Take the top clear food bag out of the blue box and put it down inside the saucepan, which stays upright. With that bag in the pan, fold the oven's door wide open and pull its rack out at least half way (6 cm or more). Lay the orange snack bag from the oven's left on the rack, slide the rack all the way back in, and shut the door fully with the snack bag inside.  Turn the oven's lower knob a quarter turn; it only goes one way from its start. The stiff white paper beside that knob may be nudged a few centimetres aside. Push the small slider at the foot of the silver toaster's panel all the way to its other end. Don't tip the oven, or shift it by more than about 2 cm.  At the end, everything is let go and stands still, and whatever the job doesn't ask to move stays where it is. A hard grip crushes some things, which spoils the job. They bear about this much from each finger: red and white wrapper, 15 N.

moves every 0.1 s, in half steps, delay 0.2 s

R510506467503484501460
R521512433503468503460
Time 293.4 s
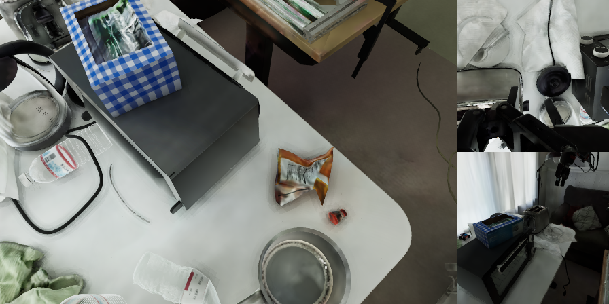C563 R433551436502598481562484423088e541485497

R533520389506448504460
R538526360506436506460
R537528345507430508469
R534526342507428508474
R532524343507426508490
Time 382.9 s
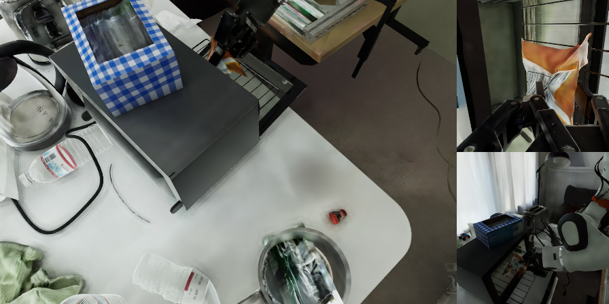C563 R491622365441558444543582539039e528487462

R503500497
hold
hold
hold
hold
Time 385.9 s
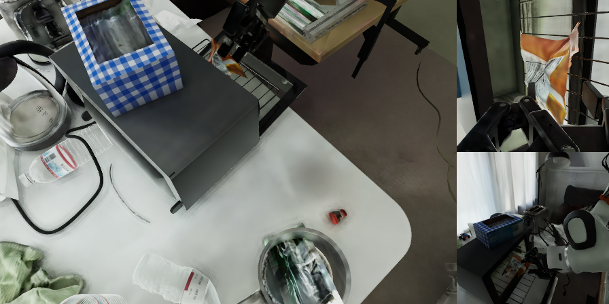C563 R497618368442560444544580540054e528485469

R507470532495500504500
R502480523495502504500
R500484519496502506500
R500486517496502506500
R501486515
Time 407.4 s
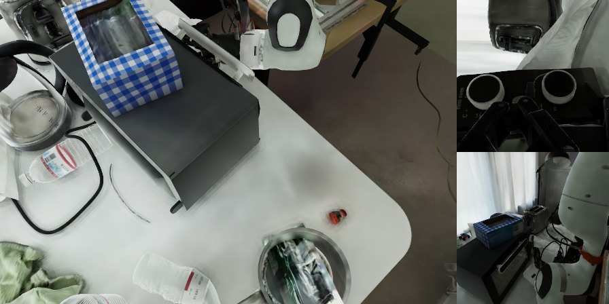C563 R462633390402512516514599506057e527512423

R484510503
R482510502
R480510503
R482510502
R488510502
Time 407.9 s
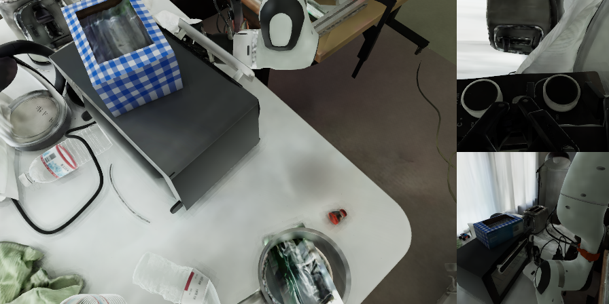C563 R458633391402513516514599506057e525512423

R494510500
R497510499
R499508498
R497508499
R498504501
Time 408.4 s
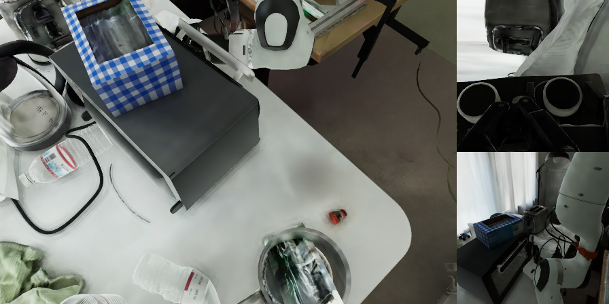C563 R457634391402513516514599506057e525512423

hold
hold
hold
R500502500502500499460
R500502500502500499460
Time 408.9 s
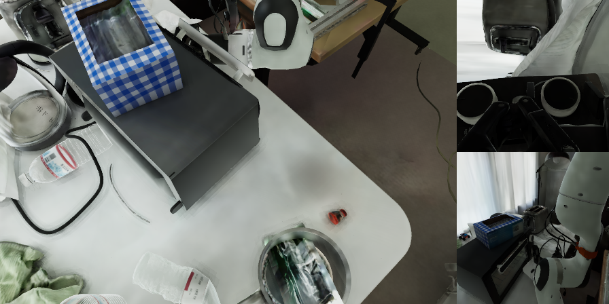C563 R457634391402514516515599505057e525512423

R500502500502500499460
R497498499501502502460
R497498499501502502460
R497498499500502500460
hold
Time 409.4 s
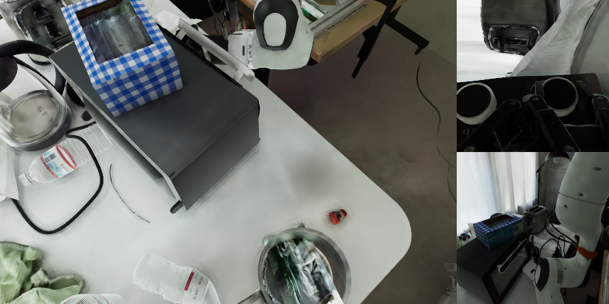C563 R457634391402515516516599505040e524512424

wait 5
R498500501490504489490
R498502501479506477490
R498502501467508467490
R498504501460508459490
R498504501457508456490
R500504500457508456490
R500504500458508458490
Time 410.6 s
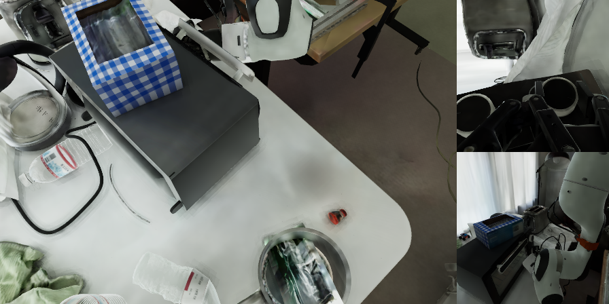C563 R457635391406529517528596492040e522506430

R499504498460506459490
R499504498460506459490
R499504498459506461490
R499504498459504461490
R499504498460504463490
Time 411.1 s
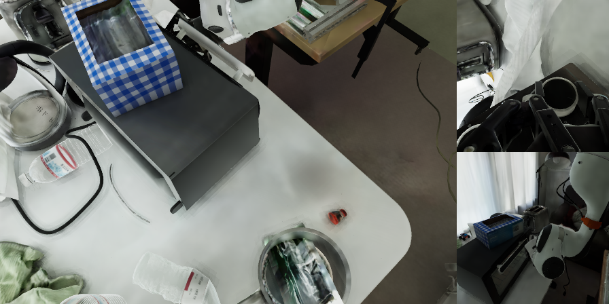C563 R457636391419557512551580467040e518496444

R499504498460504463490
R499502498460506463490
R501502497460506463490
R501502497462506463490
R501502497462506464490
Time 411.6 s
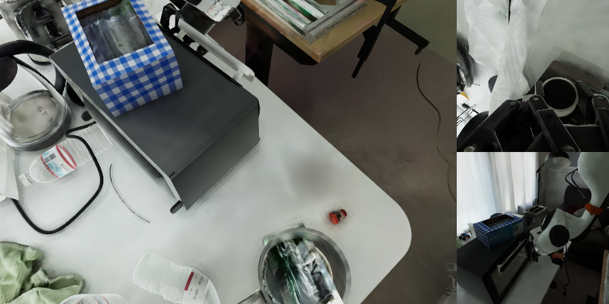C563 R458637391436577499566553447040e516491455

R501502497462506464490
R501502497464508464490
R501502497464508464490
R501502496464508464490
R502502495467508467490
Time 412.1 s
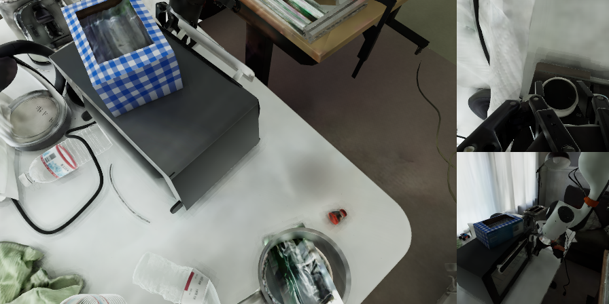C563 R459637390457588480573521435040e511491460

R499500498476506472490
R499500498485506482490
R497500499494504489490
hold
hold
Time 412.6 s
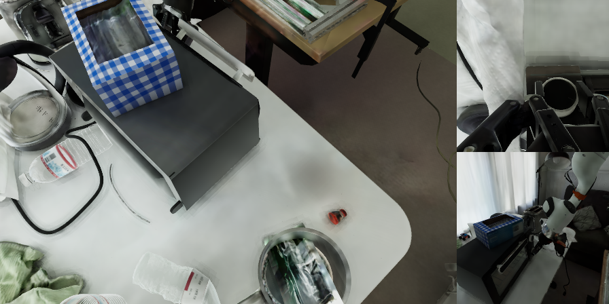C563 R459638390472590466572497431040e504493460

hold
R497500499497502499514
R497500499497502499508
R497500499497502499508
hold
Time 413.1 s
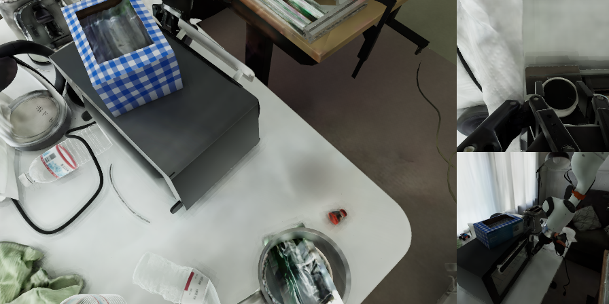C563 R459638390472590466572496431042e503494460

R509502497
R508504497
R508504497
R508504497
R508504497
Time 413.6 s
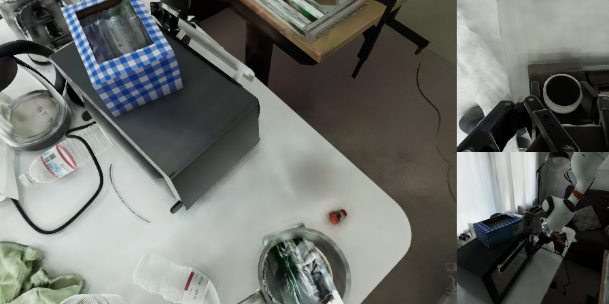C563 R458637390472589465571495430048e503494460

R506504498
R504504499
R503504501
R501504502
hold
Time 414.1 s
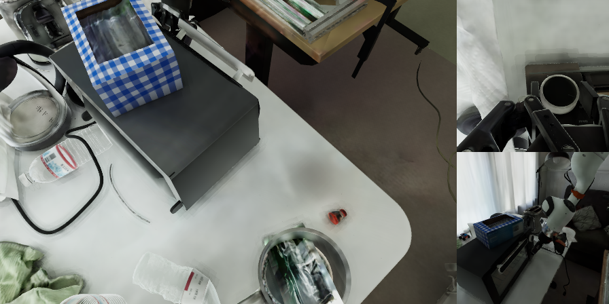C563 R459637389472589465572495430048e503494460

R507482508503500501500
R514460516503500503500
R519448512508498510500
R525438512511496513500
R526440514509496514500
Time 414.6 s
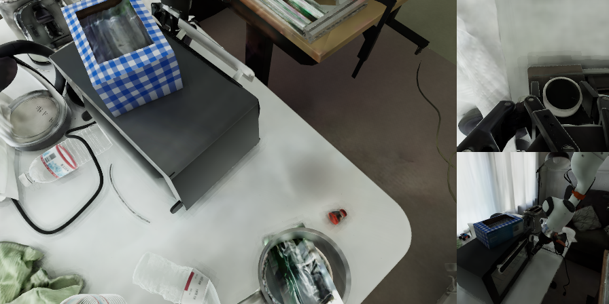C563 R459637390472590467571496430048e504493460

R529430524519494523500
R529420530526494531500
R535410532534492537500
R526398538542494542500
R514392540547496545500
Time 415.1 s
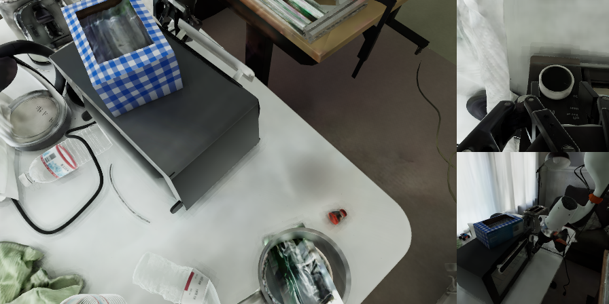C563 R461629391459589479572517433048e516488467

R490390546554496547500
R472396548560496545500
R446416551564484537500
R423434546565474528500
R403462544564458514500
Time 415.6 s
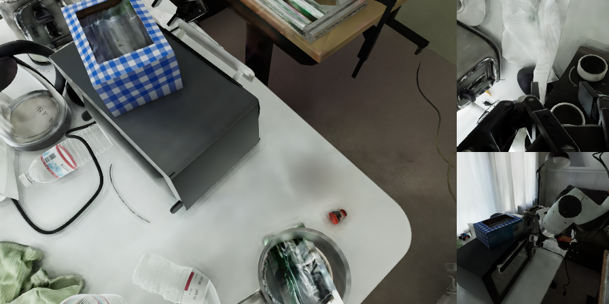C563 R457611399431572507560562449048e527484478

R387480541563446504500
R376498545560440496500
R373508544560438490500
R371518538558436490500
R369524531558434490500
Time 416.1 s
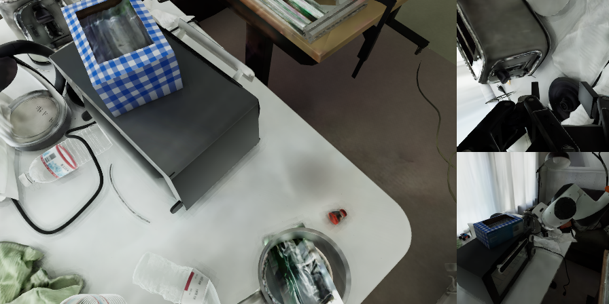C563 R440606408423563511562578491048e526484478

R372538510551440493500
R375552495545448495500
R386568470531458498500
R393580453523464500500
R399590440515472501500
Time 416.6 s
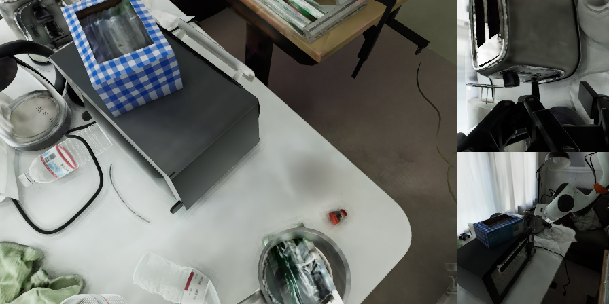C563 R415610415421561502556572540048e516487472

R404594436509476501500
R411590438505480502500
R415582445504482501500
R439556460502488499500
R463532473501492497500
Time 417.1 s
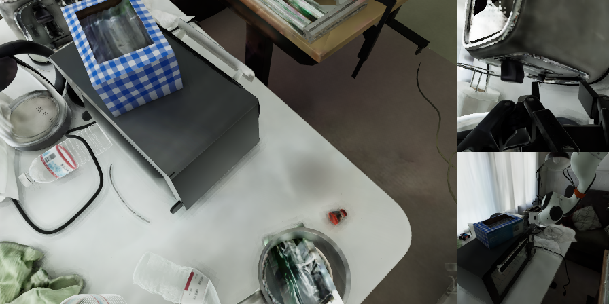C563 R399625406419558494546571553048e502495457

R482512485
R493498492
R496494495
R497494497
R497494499
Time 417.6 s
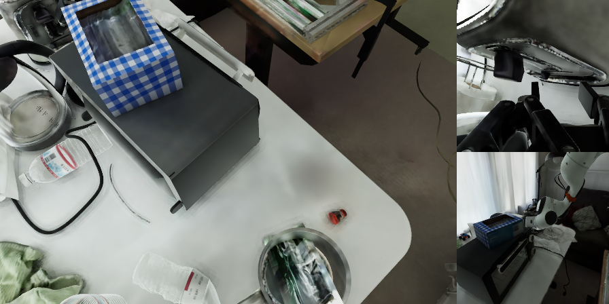C563 R395630403419558492545570555048e496501451

R498496501
R499496503
R501496502
hold
hold
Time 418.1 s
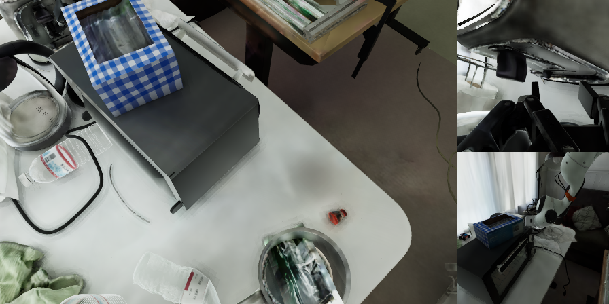C563 R394630403419559491545570555048e496501452

R501496502
hold
hold
hold
hold
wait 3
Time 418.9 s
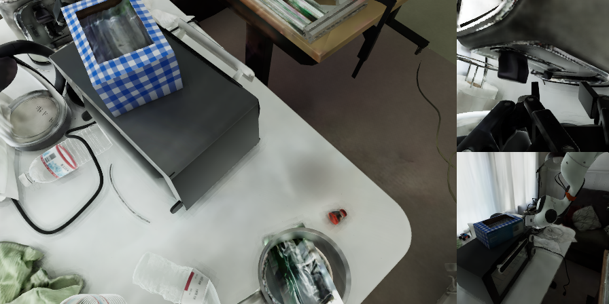C563 R394629403419559491545570555048e496501452

hold
R490514495500502500476
R475524490500502500476
R461534484500502500477
R451544481500502500494
R453548480
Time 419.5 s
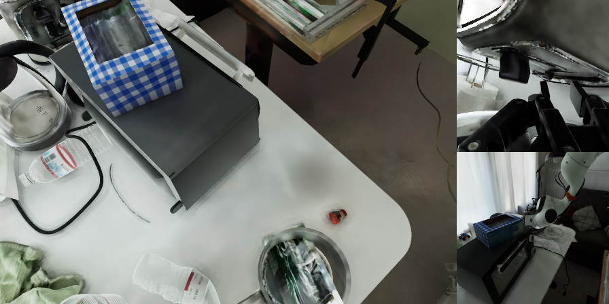C563 R393629403419558491545570555027e495501452

R458552483
R461550486
R464544487
R471538489
R473534490
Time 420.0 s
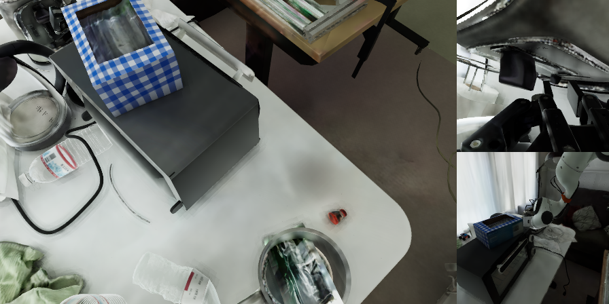C563 R387633400419558492544570556024e492505448

R475534490
R475536490
R473538490
R478536491
R483532493
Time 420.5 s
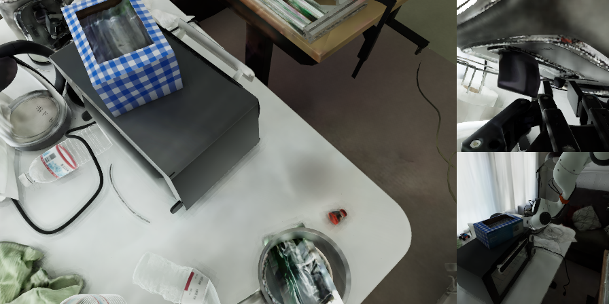C563 R384635399419558492544570557024e490508446

R487528494
R490526495
R490524495
R490524495
R490524497
R493520498
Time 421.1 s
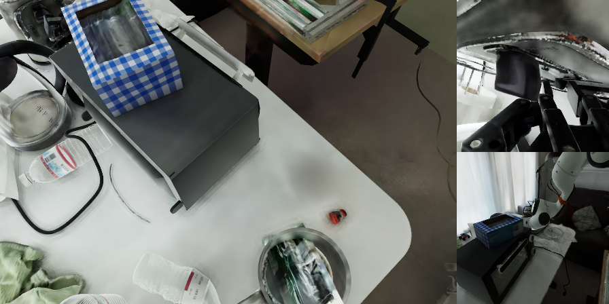C563 R383637399419558492544570557024e488510445

R496512499
R498504501
R498496501
R501494502
R501494502
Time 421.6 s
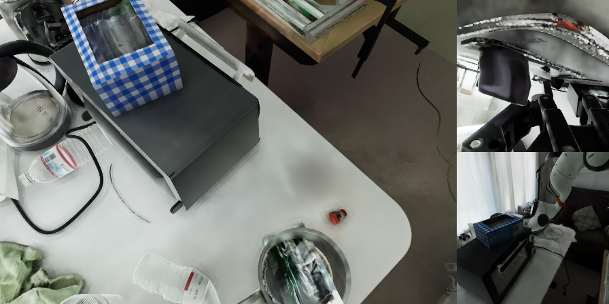C563 R382640398420559492546570555024e486512445

R501494502
R501494502
R501494502
R501494502
R501494502
R501494502
R501494502
R501494504500500500476
R501494504500500500476
R501494504500500500477
R501494504500500500488
R510494511500500500488
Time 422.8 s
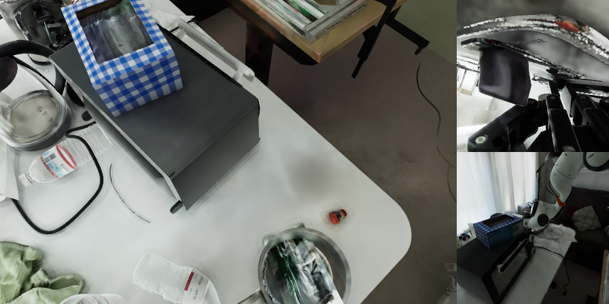C563 R382640398420559492546570555012e486512445

R521494518500500500488
R530494526
R538494531
R538494531
R542494534
R542494534
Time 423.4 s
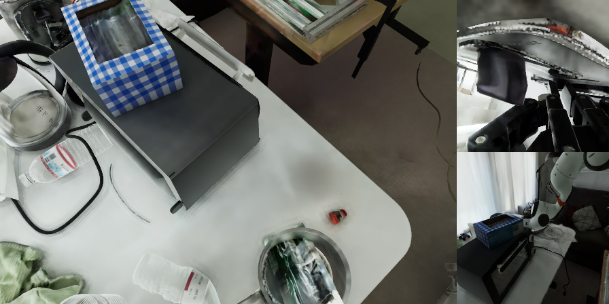C563 R383640399420559491546570555012e486511445

R542494534
R536494532
R536494530
R536494530
R536494532
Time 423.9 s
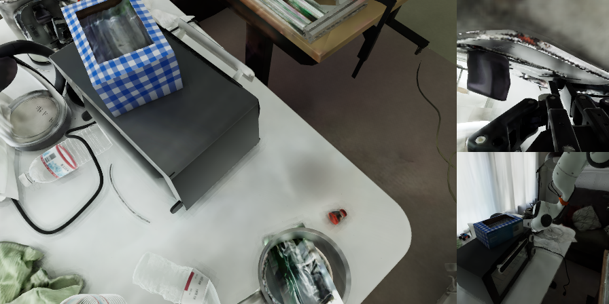C563 R386640401420559491546570555012e488509446

R538494531
R533494529
R530494526
R525494523
R522494520
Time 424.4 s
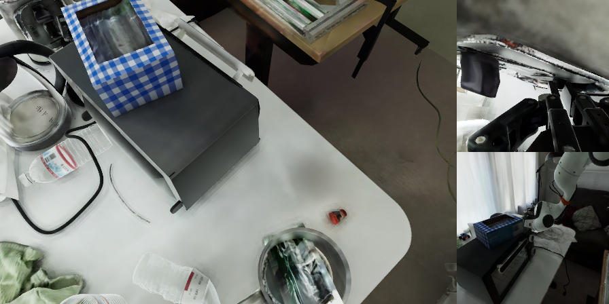C563 R389640403420559491546570555012e489508447

R522494520
R522494520
R519494519
R513494514
R507494508
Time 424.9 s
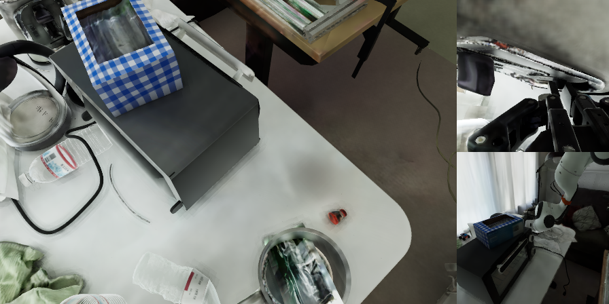C563 R390640404420559491546570555012e489507448

R503494503
R501494502
R500494500
R497494499
R497494499
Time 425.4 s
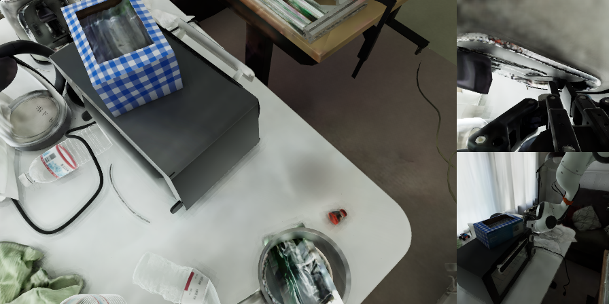C563 R392640406420559492546570555012e490506449

R497494497
R497494497
R497494497
R497494497
R495494498
R495494498501500502514
R497494497501500502514
R497494497501500502514
R497498497500500500505
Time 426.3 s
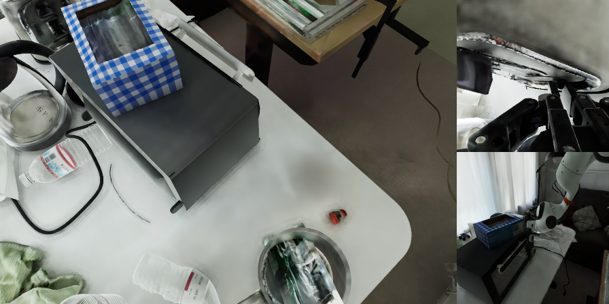C563 R392639406420559492546570555020e490506449

R500506500
R497508499
R497508499
R497508499
R497508499
R497508499
R497508499
R497508499
R497508499
R515494499
R530480502
R546464505
R562446508
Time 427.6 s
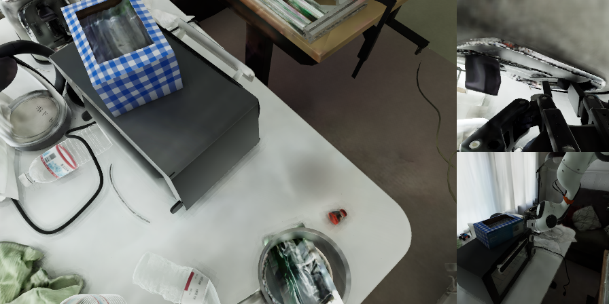C563 R392638406419559492545570555026e492504450

R575420521
R583400532
R587388544
R591382549
R589390548
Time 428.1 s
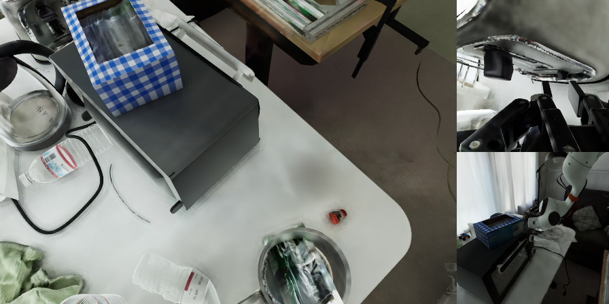C563 R399630407420559492546570555026e498499454

R585398544
R566428532
R547456520
R531478510
R522492503
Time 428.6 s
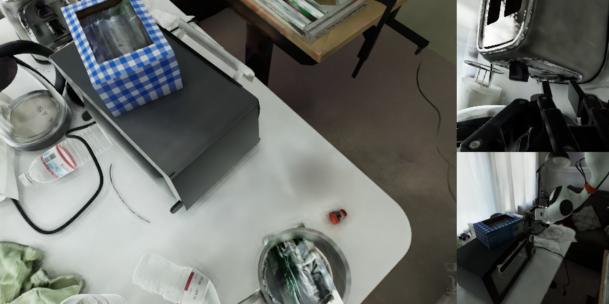C563 R410613414419558492546570555026e511488469

R517496500
R515496499
R513494500
R511492500
R506492500
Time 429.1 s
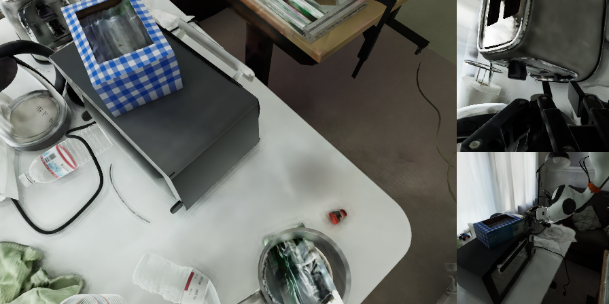C563 R412612414420559492546570555026e514487471

R504492501
R502496499
hold
hold
hold
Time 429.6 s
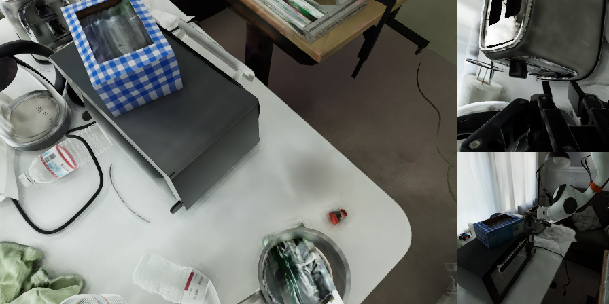C563 R413611415420559492546570555026e515487473

hold
hold
hold
hold
hold
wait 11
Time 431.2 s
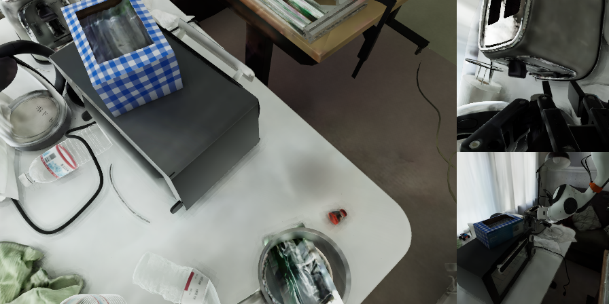C563 R413611415420559492546570555026e515487473

done
